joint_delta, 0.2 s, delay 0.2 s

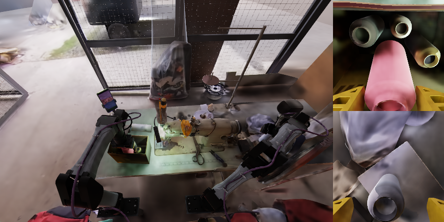R joints -57 131 128 -61 -10 -19, 322 -673 486, 38 -26 -89, -58 -82 -1, 69. L joints -8 87 83 -84 0 -4, 260 194 522, 3 0 -100, -7 -100 -1, 48. Camera -59 -34 1196, 64 -1 -77, -3 -100 -2

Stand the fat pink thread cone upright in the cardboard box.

R505508488518504501499 L495504423578500500457
